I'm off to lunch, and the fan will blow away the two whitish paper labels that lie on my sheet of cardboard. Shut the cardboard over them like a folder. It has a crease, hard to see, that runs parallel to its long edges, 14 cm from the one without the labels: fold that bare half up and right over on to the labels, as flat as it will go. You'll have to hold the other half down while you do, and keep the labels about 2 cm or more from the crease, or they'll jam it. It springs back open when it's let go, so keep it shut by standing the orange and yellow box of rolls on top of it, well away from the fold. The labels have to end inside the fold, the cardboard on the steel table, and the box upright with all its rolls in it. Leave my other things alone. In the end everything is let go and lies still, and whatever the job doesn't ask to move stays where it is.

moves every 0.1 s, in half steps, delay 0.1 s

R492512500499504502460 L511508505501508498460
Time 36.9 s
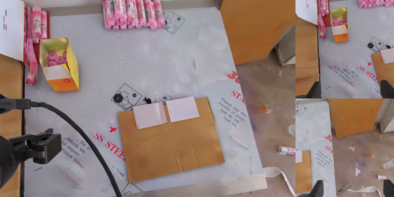C571 R640615281497587549600502503087 L457618274499589545600499504088

R484522497497510503460 L521514508501514498460
R464552496495522509460 L546532520500532494460
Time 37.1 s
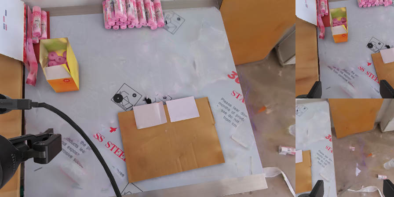C571 R639616281497587549600503502079 L458618274500589545600499502078

R450572492492532512472 L563544527500544492460
R430604490491544518487 L589562539502562486460
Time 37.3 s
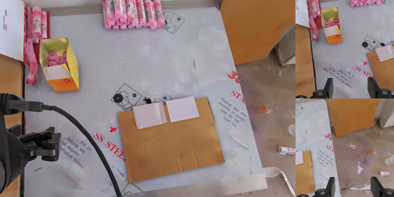C571 R636621281498588547600506494051 L462621276506589545600497492050

R422614488490550520500 L602572544503572484460
R414626487488552519500 L613580548503580482470
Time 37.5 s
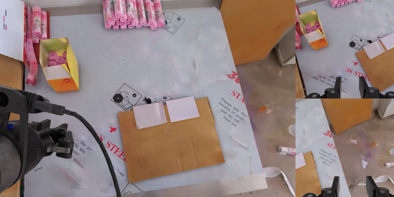C571 R629631280499590544597511479043 L470627279519588543596493472022

R414624487488552519500 L615580548503580484485
R414626487487554521500 L616580547503580484495
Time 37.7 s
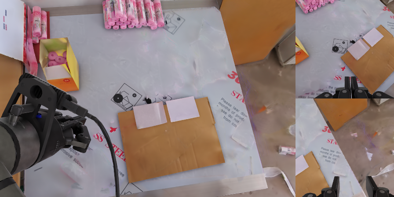C571 R622642278501591541591516463043 L481634284534587537585488448002

R414626487487554521500 L613578548503580484500
R414626487487554521500 L611578547503580484500
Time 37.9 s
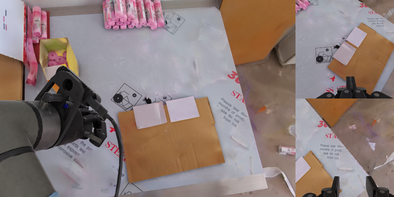C571 R614654277501593537582520447043 L491642288547584527568485428000

R412628487487552521500 L613576548503580484500
R412628487487554521500 L614578546503580484500
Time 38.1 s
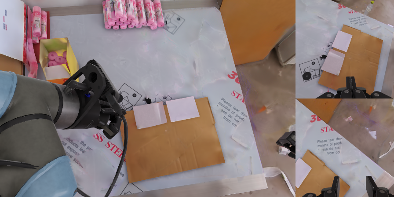C571 R606665276501594533570523433043 L502649292556581514547482413000

R412628487487552521500 L611578547503580482500
R415626485488552519500 L611580547501580484500
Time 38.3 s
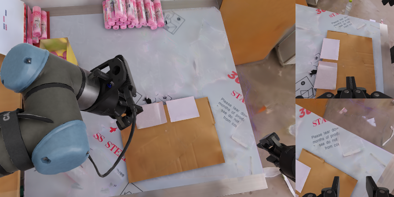C571 R598677275499596529556525421043 L512656297562578499522481404000

R417624486488552519500 L609578547501580484500
R433610488489542516500 L610580545503580484500
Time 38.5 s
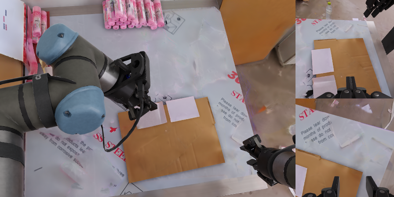C571 R588692273497597525536524410043 L525666302564574479489481402000

R448598491492532512500 L609580547503580482500
R473584494496516507500 L609580547503580484500
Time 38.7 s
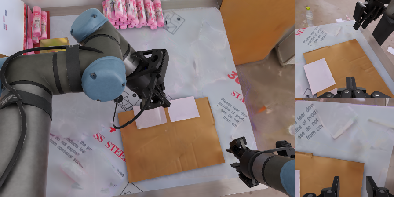C571 R583701272496597523525523406043 L535673306561571464464484408000

R486580498497508503500 L609580547503580484500
R498562499 L607580546503580484500
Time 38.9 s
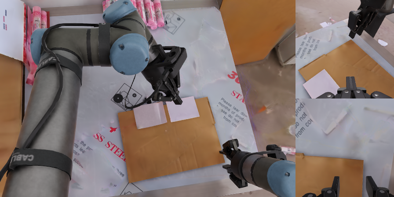C571 R581706272495597522522523405043 L542678310555569453446486417000

R500548500 L607582546501580482500
R500524500 L605580546501578484500
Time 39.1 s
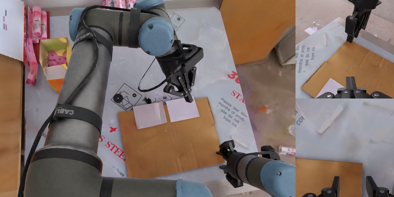C571 R581712272495597522522522405043 L552685314545567440426490433000

R500510500 L602580544503576484500
L579576536501560488500
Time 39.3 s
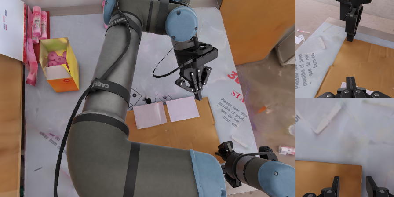C571 R581714272495597522522522405043 L564694319529565429409496459000

L559572526501544490500
L530572511499522496500
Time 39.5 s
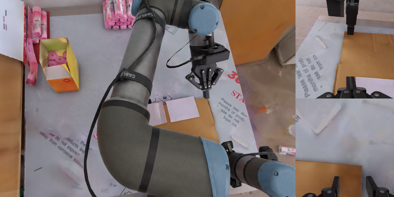C571 R581714272495597522522522405043 L569699322521564426404498471000

L515572505501512498500
L502560501
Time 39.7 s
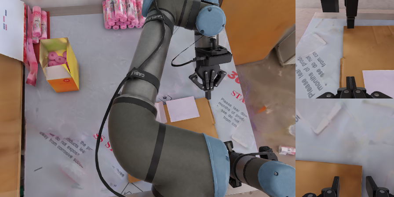C571 R581714272495597522522522405043 L571706323517564425403500477000

L502544501
L501524498
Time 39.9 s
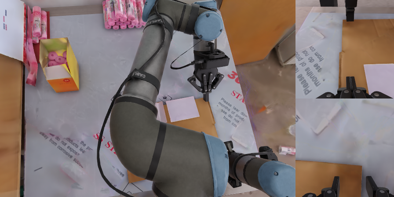C571 R581714272495598522522522405043 L571712323516564425402500478000

L501512498
hold
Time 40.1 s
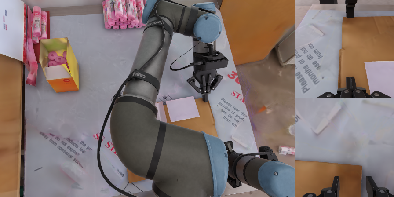C571 R581714272495598522522522405043 L571713323516564425402500478000

hold
hold
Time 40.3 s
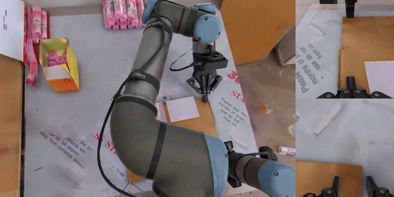C571 R581714272495598522522522405043 L571713323516564425402500478000

hold
L500504500
L500504500
L500506500
L500504500
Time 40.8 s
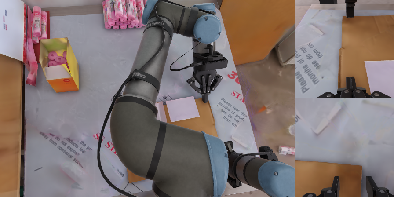C571 R581714272495598522522522405043 L571713323516564425402500479000

L500506500
L500504500
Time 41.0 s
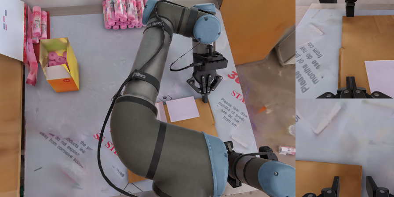C571 R581714272495598522522522405043 L571714323516564425402500479000

L500504500
L499504498
L499504498
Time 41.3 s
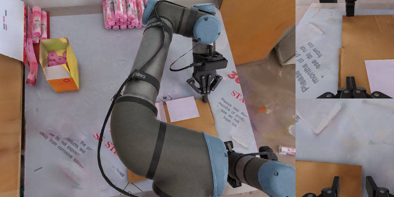C571 R581714272495598522522522405043 L571714323516564425402500479000

hold
L499500502
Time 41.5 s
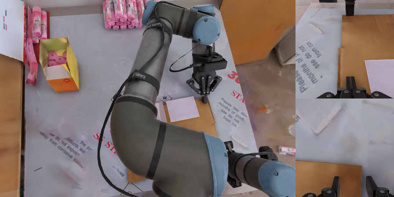C571 R581714272495598522521522405043 L571715322516564425402500479000

hold
R499504502
R499508504 L498502499
R496510505 L498504499
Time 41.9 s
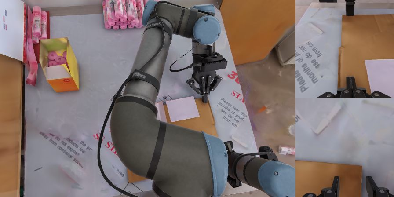C571 R581714272495597522521522405043 L571714323516564425402500479000

R496510505 L498504499
R498508508 L500502500
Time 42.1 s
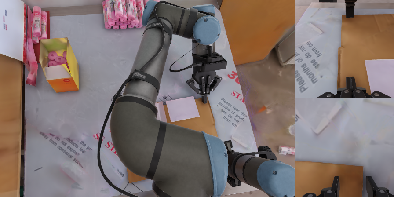C571 R581715273495597522521522405043 L571715322516564425402500479000

R500508508
R498504508 L500504500
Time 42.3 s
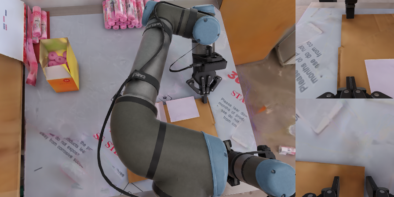C571 R581716274495597522521522405043 L571715322516564425402500479000

R498502506
R499500504
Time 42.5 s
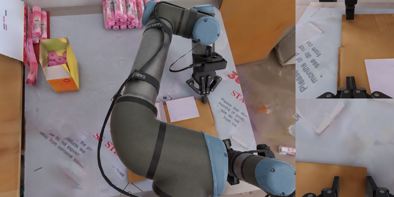C571 R581716274495597522521522405043 L571715322516564425402500479000

hold
L501504498
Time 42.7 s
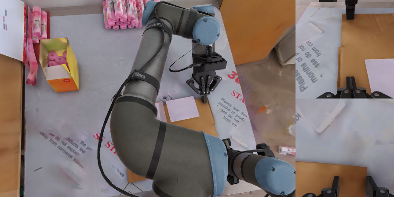C571 R580716274495598522521522405043 L571715323516564425402500479000

L499504498
L499504498
L501502498
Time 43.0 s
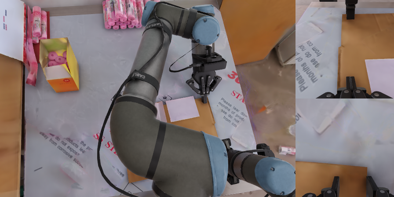C571 R580716274495598522521522405043 L571715323517564425402500478000

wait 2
R499500504
R498500506
R498498506
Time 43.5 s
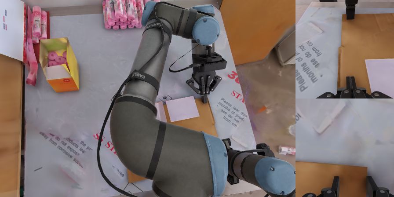C571 R580716274495598521521522405043 L571715323517564425402500478000

R498494506
R498486506
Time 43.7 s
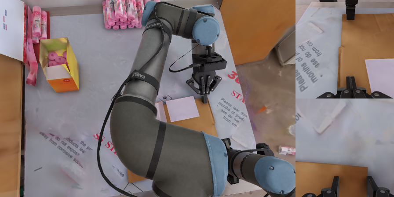C571 R580716274495598521522521405044 L571715323517564425402500478000

R498480508
R497472510
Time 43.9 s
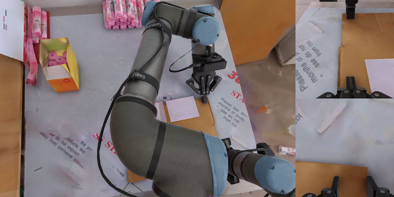C571 R580715274495598521522521405044 L571715323517564425402500478000

R497468510
R497464512
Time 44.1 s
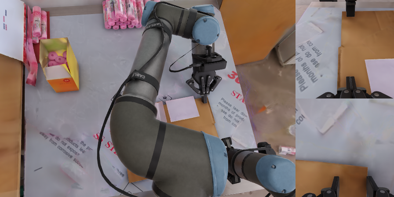C571 R580712275496598521522521405044 L571715323517564425402500478000

R497466512
R497472512
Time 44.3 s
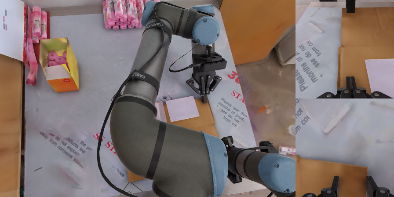C571 R580710275496598521522521405044 L571715323517564425402500478000

R497478512
R500486500511500499500
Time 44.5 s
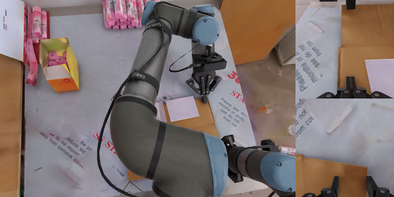C571 R580708276495598521522521405044 L571715323517564425402500478000

R503490490518502497500
R503496482527504493500
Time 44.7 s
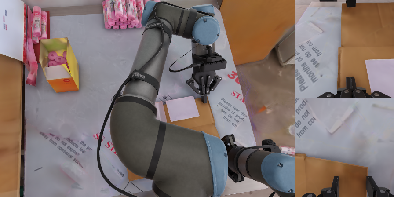C571 R580707275496597524522524405043 L571715323517564425402500478000

R504502478529504492500
R503506484538506490500
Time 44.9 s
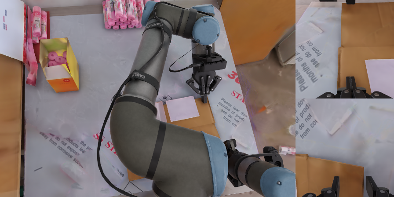C571 R581707274498595532521532407043 L571715323517564425402500478000

R503510490541508489500
R501512496540510491500
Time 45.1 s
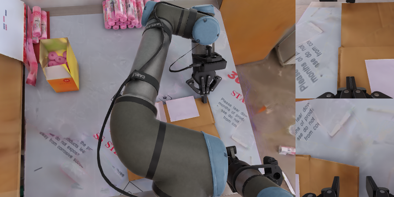C571 R581707272502590543520542412043 L571715323517564425402500478000

R501514498536510492500
R500512500529508494500
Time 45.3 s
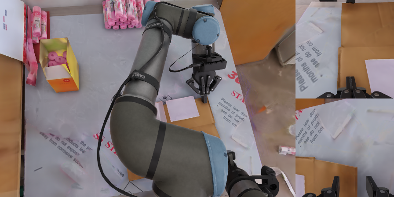C571 R581708272506584554519552417043 L571715323517564425402500478000

R500512500523506494500
R502506501511502497500
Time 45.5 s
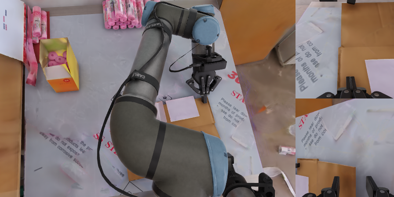C571 R581709272509578561517559421043 L571715323517564425402500478000

R502504499
hold
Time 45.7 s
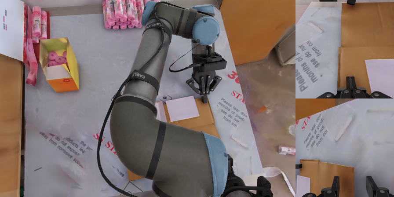C571 R581710272510576564517562423043 L571715323517564425402500478000

hold
hold
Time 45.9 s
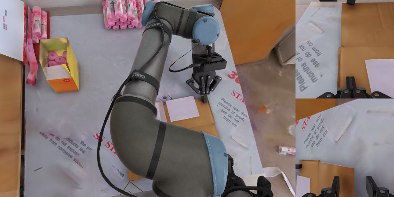C571 R581710272510576564517562423043 L571715323517564425402500478000

hold
R497498512
R494498521504500501500 L501504498
R492488533506500500500
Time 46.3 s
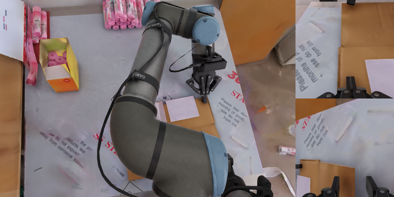C571 R581710274510576564517562424043 L571715323517564425402500478000

R494478536508500500500
R494454534506500502500
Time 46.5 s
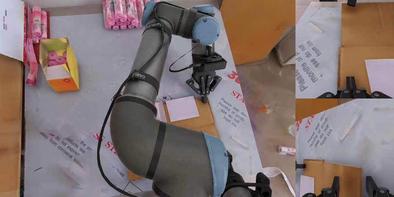C571 R580708277510574566518564425043 L571715323517564425402500478000

R493440529505500504500
R491424537508494509500
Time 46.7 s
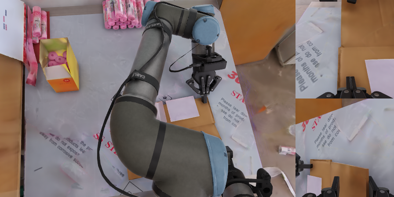C571 R580705279509574567517565426043 L571715323517564425402500478000

R490420547511492512500
R487420567512488516500
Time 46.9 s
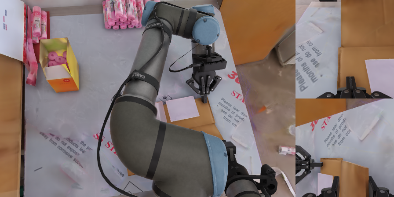C571 R579698282506572569517567428043 L571715323517564425402500478000

R481424580512488516500
R479442594512484516500
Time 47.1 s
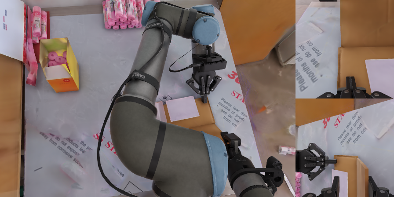C571 R577688290498569572515572432043 L571715323517564425402500478000

R477456600512486516500
R478482602508486515500
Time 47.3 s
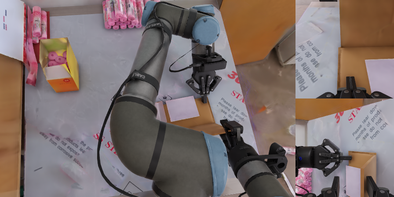C571 R575685297492567574515574435043 L571715323517564425402500478000

R478498602502490513500
R482520591499492510500 L501500498
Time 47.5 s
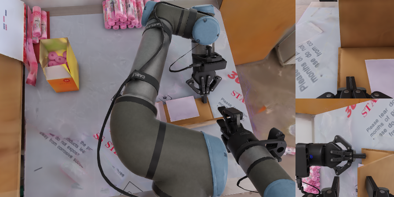C571 R573683306486564575514577437043 L571715323517564425402500478000

R485530581498496508500 L501496498
R488542563 L498488508
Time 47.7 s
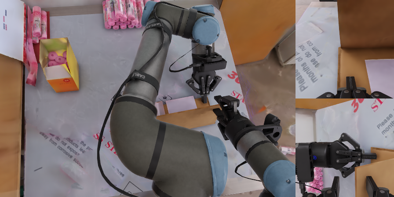C571 R571686316481564575512577437043 L571715322517564425402500478000

R491546553497500503500 L497482516
R492552541495500503500 L479474544518502503500
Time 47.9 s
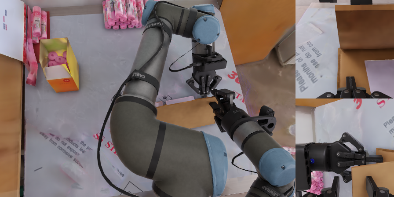C571 R570688320481564574512577437043 L571714323516564425402500479000

R494554536493500504500 L463472562534502506500
R496556526493500502500 L437456586552504509500
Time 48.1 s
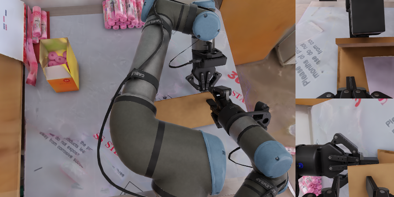C571 R569694325480565573511575435043 L568712329515571431402500479000

R498558520491500502500 L424444596558506509500
R499552512491500502500 L403430576552506509540
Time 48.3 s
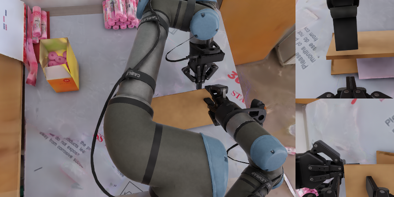C571 R569698326479566572510574434043 L563709335512579440402501481000

R500544506491500502500 L392424549541504508540
R502536501494500500500 L382418519528502504540
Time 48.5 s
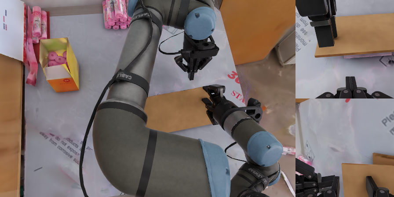C571 R568702327479568570510573432043 L554703342509588454402501483008

R502532501 L380416511524502503527
R502520501 L380414502520502502515
